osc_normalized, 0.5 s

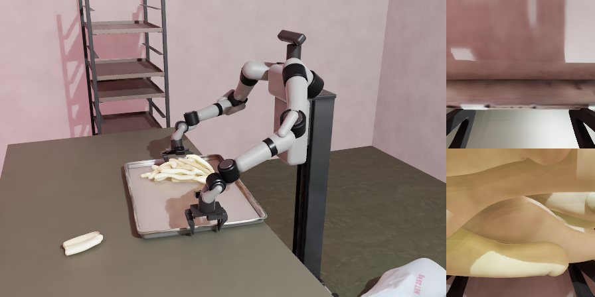R 428 -235 19, 1 22 -97, 99 -11 -1, 89. L 492 351 22, -2 -17 -99, -100 8 0, 90. Camera 931 1690 836, -33 -88 -34, -94 35 0

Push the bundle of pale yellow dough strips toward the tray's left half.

[0.022, 0.188, 0.021, -0.017, 0.000, 0.006, -0.99, 0.000, 0.000, 0.000, 0.000, 0.000, 0.000, -0.99]
